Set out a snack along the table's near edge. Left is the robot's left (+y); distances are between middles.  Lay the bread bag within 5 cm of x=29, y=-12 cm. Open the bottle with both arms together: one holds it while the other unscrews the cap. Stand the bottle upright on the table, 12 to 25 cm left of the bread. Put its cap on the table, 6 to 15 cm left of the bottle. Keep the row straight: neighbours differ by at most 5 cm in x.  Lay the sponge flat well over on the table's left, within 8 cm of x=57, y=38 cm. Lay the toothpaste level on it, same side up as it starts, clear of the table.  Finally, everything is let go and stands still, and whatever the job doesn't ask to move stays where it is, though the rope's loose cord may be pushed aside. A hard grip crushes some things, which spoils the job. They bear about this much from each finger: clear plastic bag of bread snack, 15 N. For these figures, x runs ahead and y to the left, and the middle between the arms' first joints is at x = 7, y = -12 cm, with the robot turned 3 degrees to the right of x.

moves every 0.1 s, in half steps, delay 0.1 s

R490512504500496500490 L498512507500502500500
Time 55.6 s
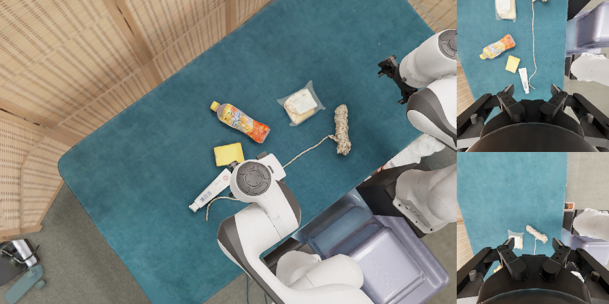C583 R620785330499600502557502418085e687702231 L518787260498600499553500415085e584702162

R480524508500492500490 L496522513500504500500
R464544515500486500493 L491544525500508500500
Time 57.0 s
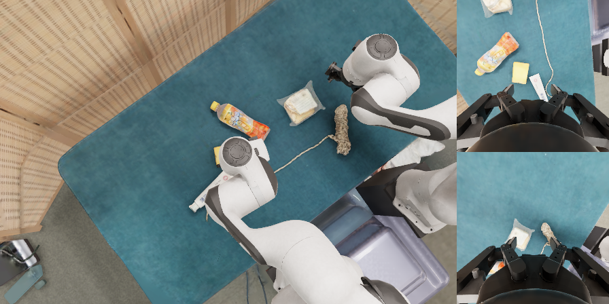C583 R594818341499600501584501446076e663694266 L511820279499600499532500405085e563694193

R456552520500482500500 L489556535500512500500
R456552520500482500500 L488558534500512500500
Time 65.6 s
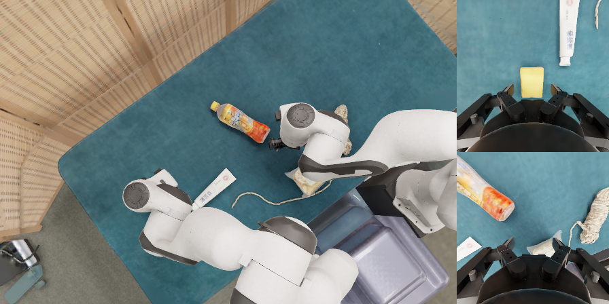C583 R557841297507599490598495518085e636701275 L449845254501600500567500426085e529706216

R456496523493478496500 L545488501
R453496526493478496500 L547486502
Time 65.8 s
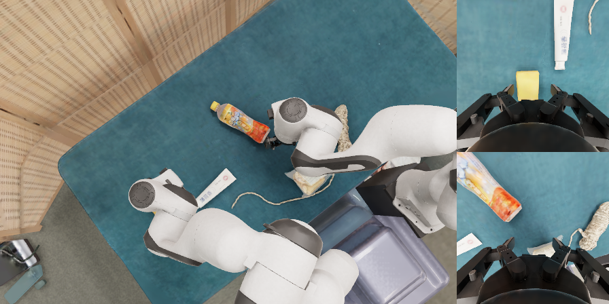C583 R551841301509599488596495529085e632704277 L456843255501600500567499426085e533704214

R453498526493470496500 L551500498
R456496520493478498500 L548504501
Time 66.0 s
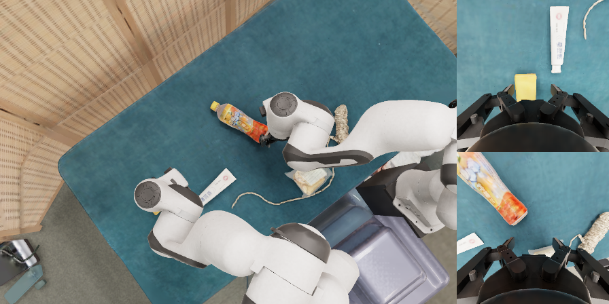C583 R548841302511599488593494536085e630706279 L459843254501600500567499426085e535702213

R454498527493478496500 L549498505
R453496526492470497500 L551496501
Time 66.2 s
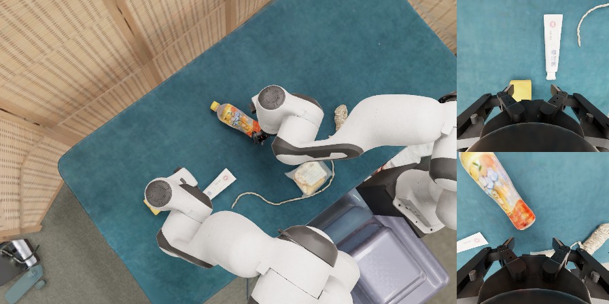C583 R543840306513598486589495546085e625709282 L464843255501600500567499426085e538701212

R454494522494480497500 L548500501
R453496526494480497500 L551500504
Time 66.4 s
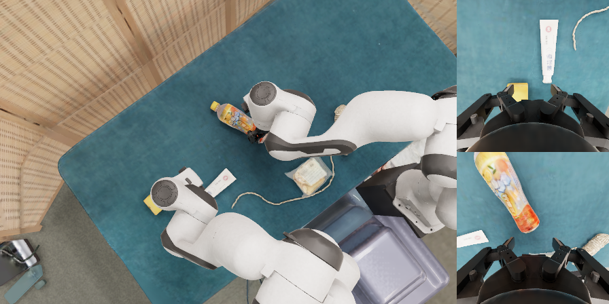C583 R538840308515598485585495552085e623711284 L469843255501600499567499426085e539700211

R454498527493470496500 L551500501
R456496520492478497500 L547498502
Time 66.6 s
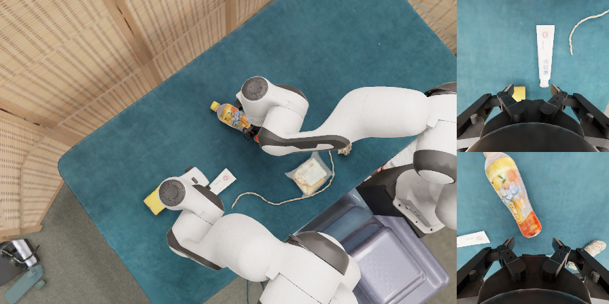C583 R535839310517598485580495559085e620714286 L474843255501600499567499426085e541699210

R454498527492478497500 L548504504
R454498527492470497500 L547514502
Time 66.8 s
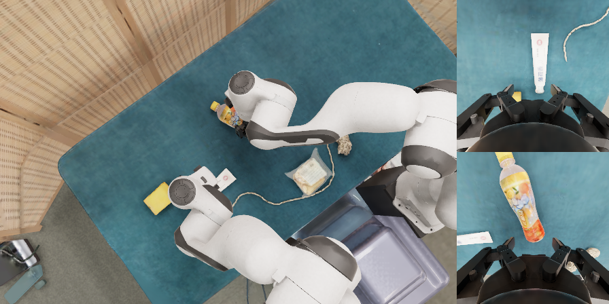C583 R529839314519597484574497568085e616719290 L479843256501600500567499426085e544698208

R456494520494478497500 L544516502
R459500520494482497500 L530524505
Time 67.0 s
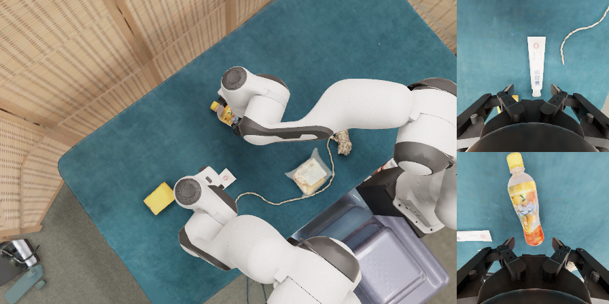C583 R525838316521596484568498573085e614722291 L484845256501600499567499426085e544698208

R469504516494480497500 L510528499
R463502516494480497500 L513538499
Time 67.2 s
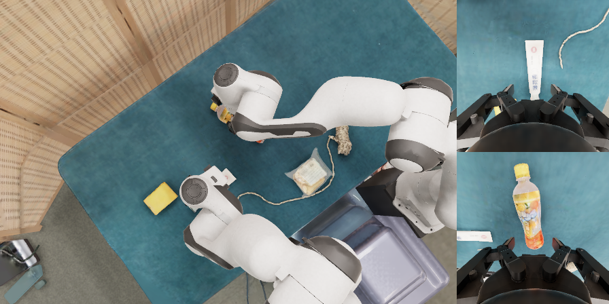C583 R522839318523596484563498577085e610726293 L486847256501600499567499426085e544698209

R469502514496486496500 L514530503
R486510505497490497500 L506516503
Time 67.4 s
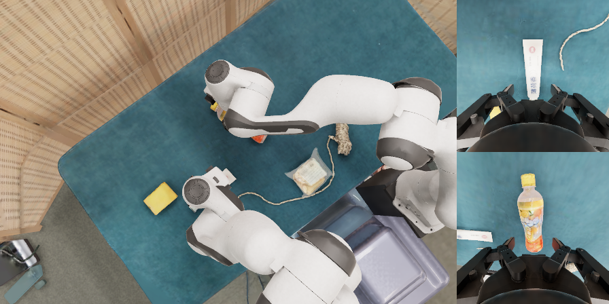C583 R518839320525595484558499582085e607732294 L487852256500600499567499426085e542700212

R494514500499494499500 L501510501
R499520499499496501500 L500510500
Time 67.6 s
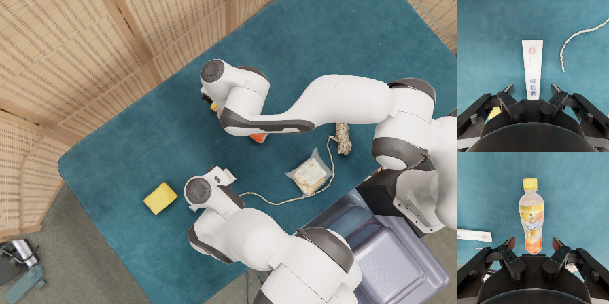C583 R517840321526595484556499583085e606734295 L488852256500600499567499426085e542700213

R496518499499496501500 L500510500
R497516500 L500508503
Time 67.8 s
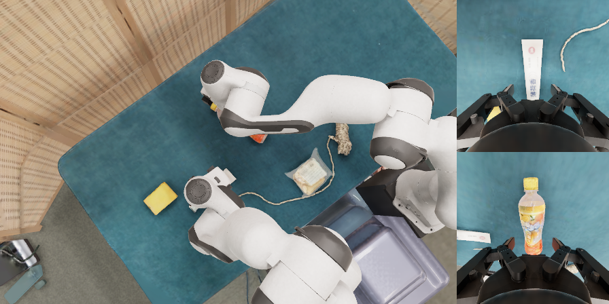C583 R517842321526595484555499583085e606734295 L488853256500600499567499426085e541700214

R496516499499496499500 L500508500
R496516499 L500510500
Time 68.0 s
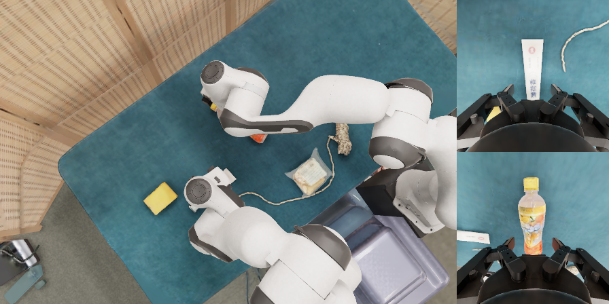C583 R517843321526595484554500584085e605735295 L488854256500600499567499426085e541701214

R497510497 L500506500
hold
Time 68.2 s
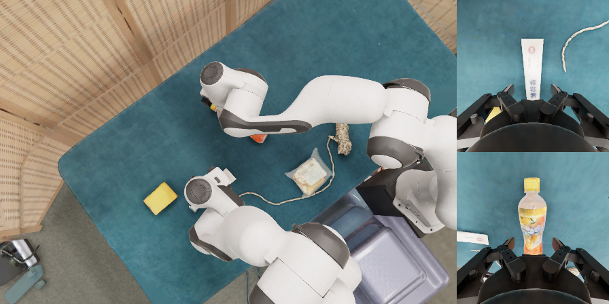C583 R517845321526595484554500584085e605736295 L488855256500600499567499426085e540701215

hold
hold
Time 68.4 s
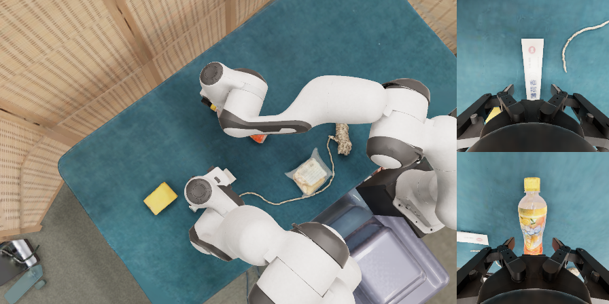C583 R517845321526595484554500584085e605736295 L488855256500600499567499426085e540701215

hold
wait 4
L499520499501498501460
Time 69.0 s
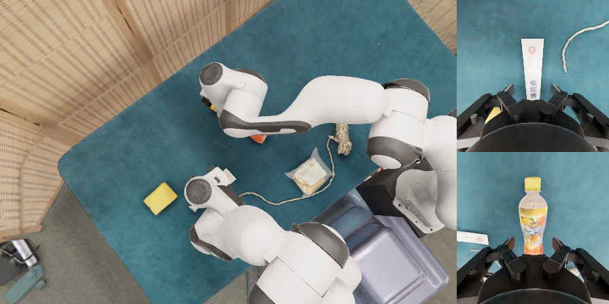C583 R517845320527595484553500585085e605736295 L488855257501600500567499426085e540701215

L499538496501498501460
R500502500 L499534496500500500460
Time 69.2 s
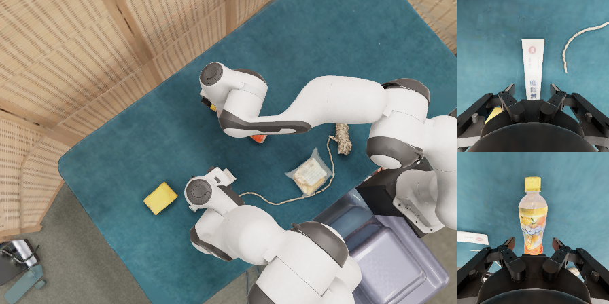C583 R517845321527595484553500585085e604736295 L488858256500600500568500426072e538703217

R500506500 L499514501500500500460
R500508500500498500500 L496492507500500500460
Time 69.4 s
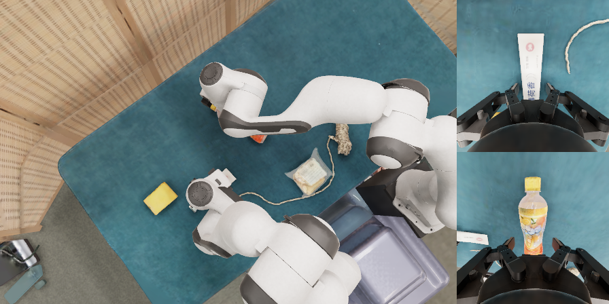C583 R517845320527595484553500585085e604736295 L488860256500600500567500426058e536704219

R499510501 L501496501499500499460
R499510501 L501500499499500499460
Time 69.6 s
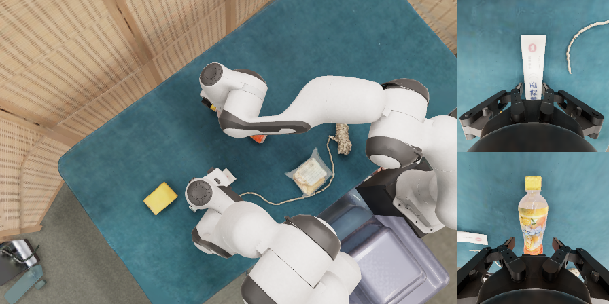C583 R517846320527595483553500585085e604737295 L488860256500600500567500426038e537703218

R500512500 L500500500500500500462
R501516501 L500484500500500500462
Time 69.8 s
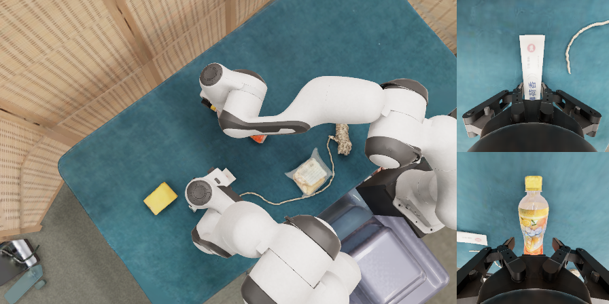C583 R517847320527595483553500585085e604737295 L488860256500600500567500426038e537703218

R503518500 L500466500500500500462
R503518500 L499440499
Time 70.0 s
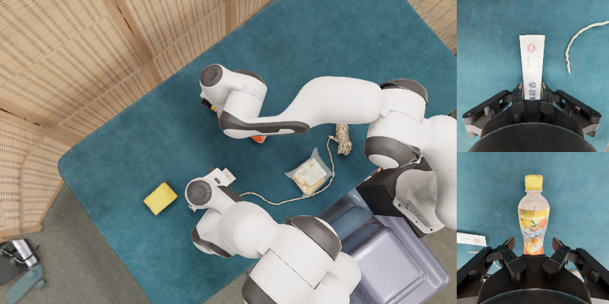C583 R517849320527595483553500585085e604738296 L487857256500600500567500426038e539702216

R503514500 L499426499
R503512500 L499426496
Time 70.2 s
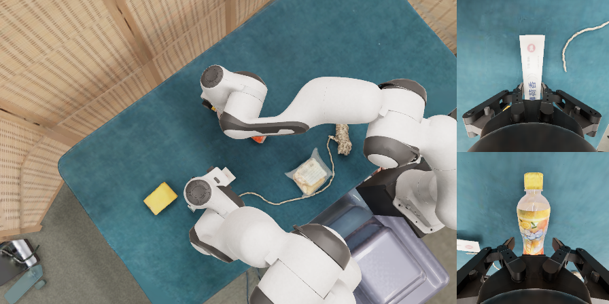C583 R517850320527595483553500585085e604738296 L487850256500600500567500426038e543699211

R504514499 L476440495
R504516499 L452454493
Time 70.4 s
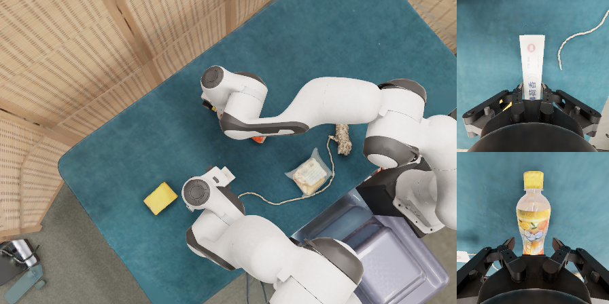C583 R518851320527595483553500585085e603739296 L486844256500600500568500426038e546697207

R504516499 L439464495
R503514500 L436480495
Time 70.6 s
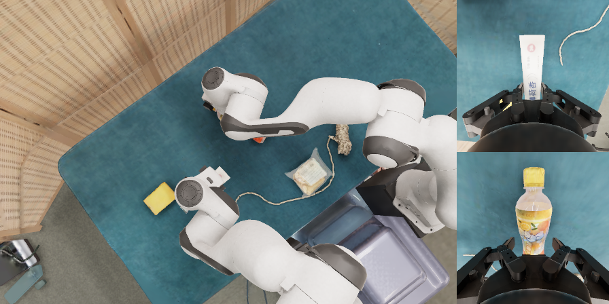C583 R518853320527595483552500585085e603739296 L481840256500600500568500426038e547697205

R503512500 L435496496
R503512500 L425506494
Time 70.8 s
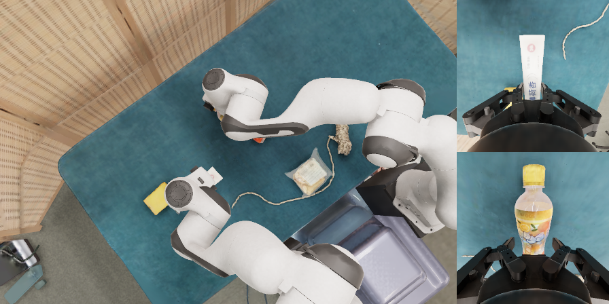C583 R518854319527595483552500585085e603739296 L475838255500600500568500426038e545697205

R503508500 L453504498
R503508500 L456498501
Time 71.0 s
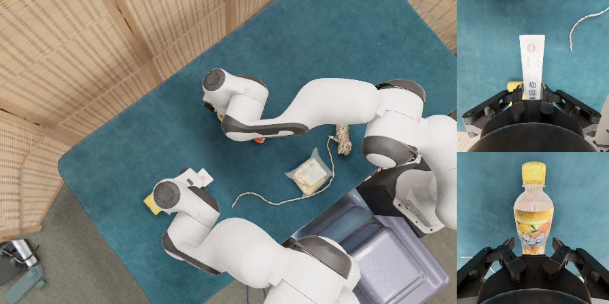C583 R519855319527595483552500585085e603739296 L467839254500600500568500426038e542699208

R503508500 L448498498
R503510500 L422500494
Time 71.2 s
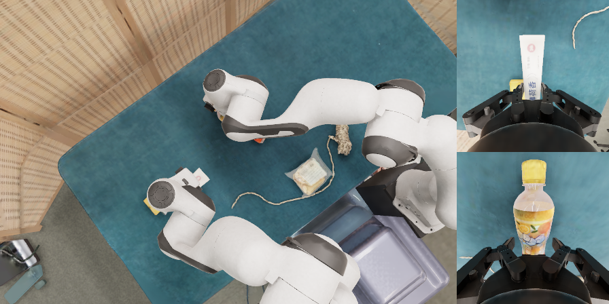C583 R519856319527595483552500585085e603740296 L462839254500600500568500426038e538700210

R501508501 L451502495
R500504500 L469518502500502500490
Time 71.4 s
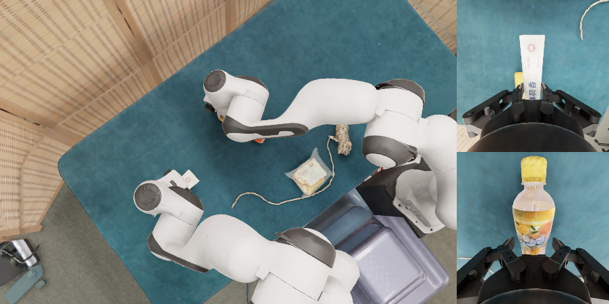C583 R519857319527595483552500585085e603740296 L455839253500600500568500426038e536702212

R500504500 L472530502
R500504500 L456538498
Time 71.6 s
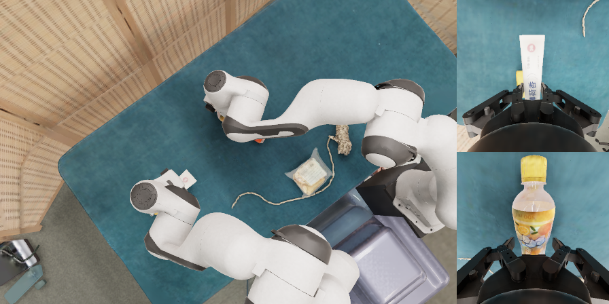C583 R519857319527595483552500585085e603740296 L453842253500600500567500426038e532704214

R503506500 L462530498
L482510504
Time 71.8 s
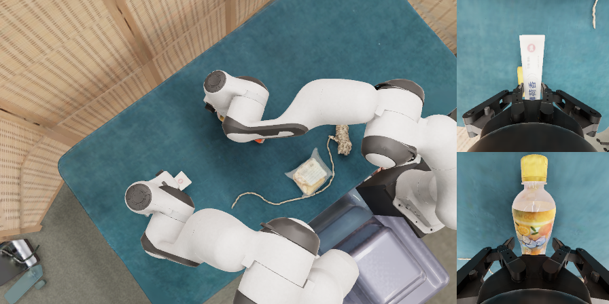C583 R519857319527595483552500585085e603740296 L449845252500600499567500426038e530706216

L496512504
L500518503
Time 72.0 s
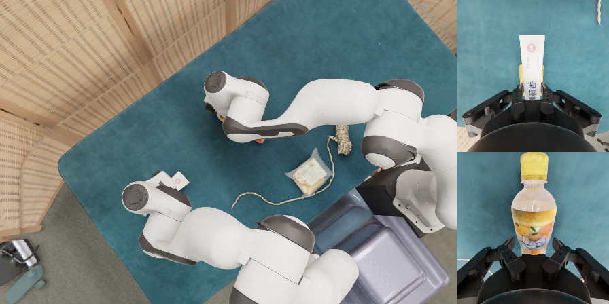C583 R519858319527595483552500585085e603740296 L448846253500600499567500426038e528707217

L499524501
L496518501
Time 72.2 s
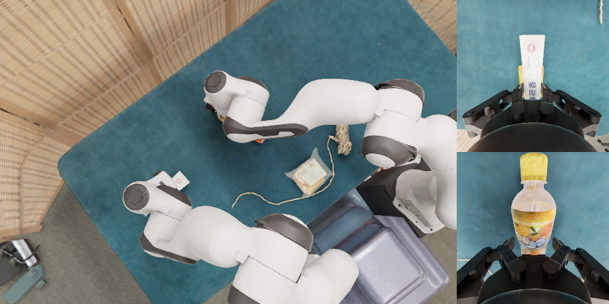C583 R519857319527595484553500585085e603740296 L448849252500600499567500426038e527708218

L497512503
L497512503
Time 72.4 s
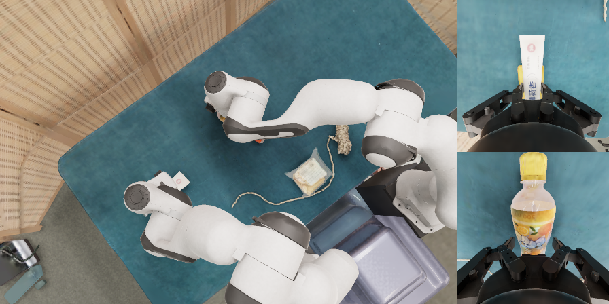C583 R520857319527595484553500585085e603740296 L448850252500600499567500426038e526708219

R500502500 L497516503
L497514503
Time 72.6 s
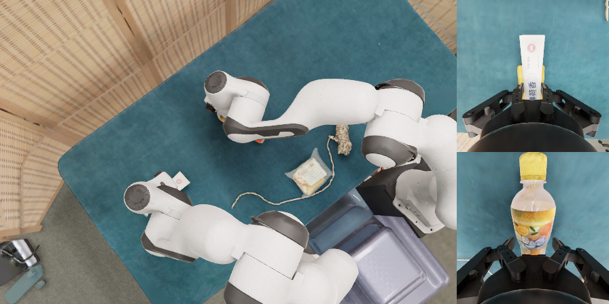C583 R520857319527595484553500585085e603740296 L448851253500600499567500426038e525709219

L497506503
hold
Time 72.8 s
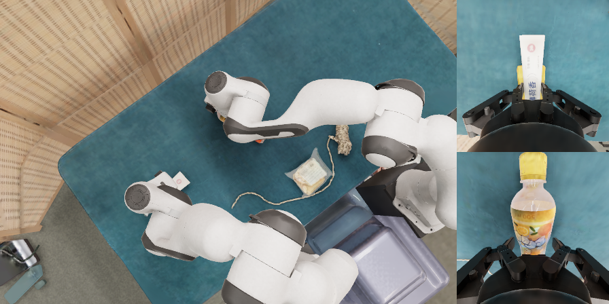C583 R520858319527595484553500585085e603740296 L448853253500600499567500426038e525710220

hold
hold
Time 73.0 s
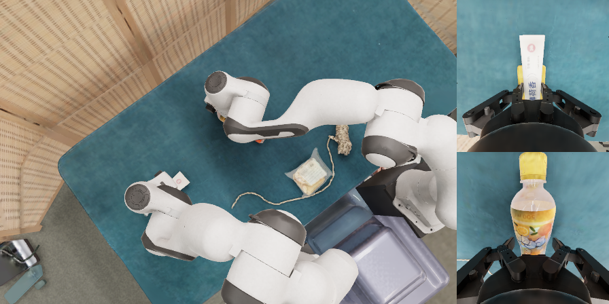C583 R520858319527595484553500585085e603740296 L448853253500600500567500426038e524710220

hold
hold
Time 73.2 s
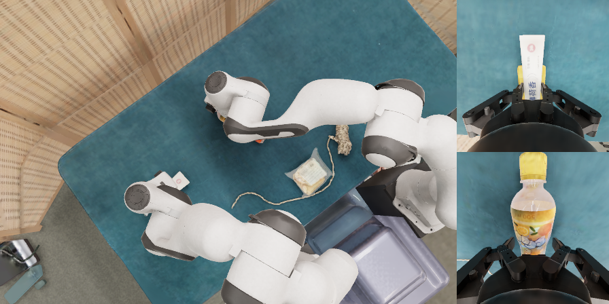C583 R520858319527595484553500585085e603740296 L448853253500600500567500426038e524710220

R500500500500498500460 L500500500500502500527
R500500500500498500460 L500500500500502500527
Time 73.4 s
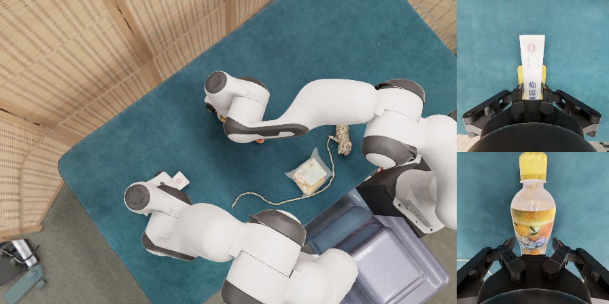C583 R520858319527595484552500585084e603740296 L447853253500600500567500426038e524710220

R500500500499500501460 L500500500500500500527
R500500500499500501460 L500500500500500500520
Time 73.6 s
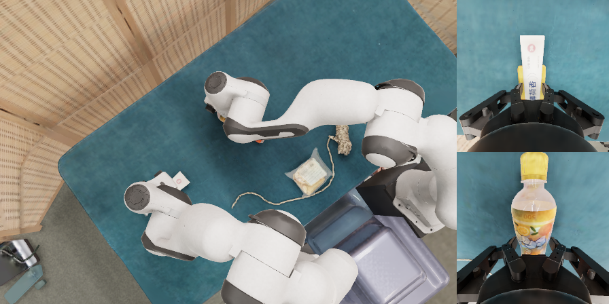C583 R520858319527595484552500585069e603740296 L447853253500600500567500425050e524710220

R500500500500500500460 L501500499500500500511
R500500497500500500460
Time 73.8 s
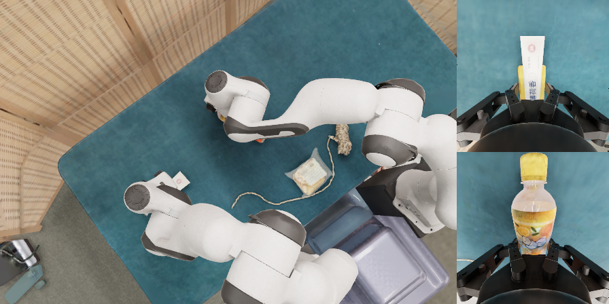C583 R520858319526595484552500585054e603740296 L447853253500600500567500425064e524710220

R500488497499496504460
R500476500497492508460
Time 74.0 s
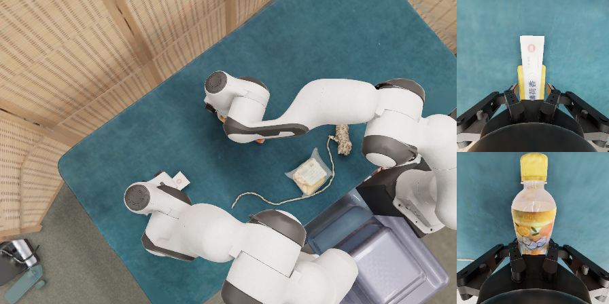C583 R519858319526595484552500586052e603739296 L448853253500600500567500425065e524710220

R500450500494486520460 L500492500
R500434500492480527490 L500484500
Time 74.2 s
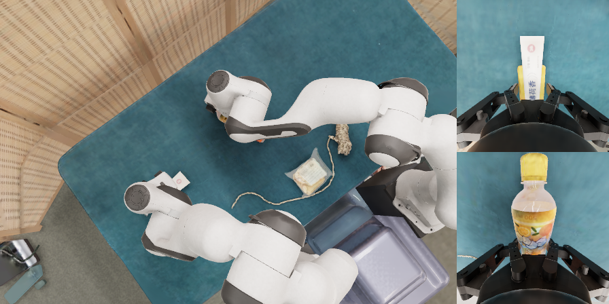C583 R519855319523596484548503588052e605736296 L447852253500600500567500425065e525710219

R504434493491478531490 L500462500
R506444489491478531490 L501446499
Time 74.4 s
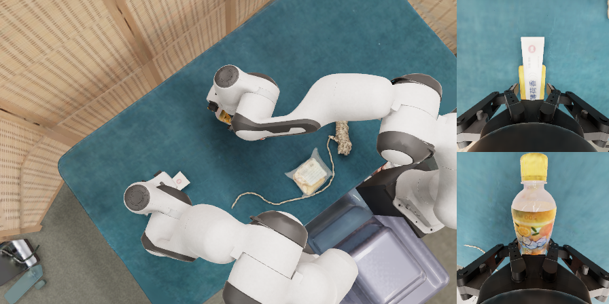C583 R519845319512598482538512592052e612728297 L447849253500600500566501425065e526708218

R505460482491480531490 L503432497
R505464479491480531490 L509428497
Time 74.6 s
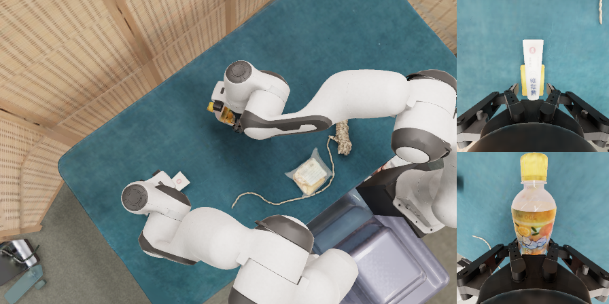C583 R519841317502598480529519594052e617723297 L447842253500600501566501425065e530705215

R505478485494488520490 L506458497
R503484483494486520490 L514460500
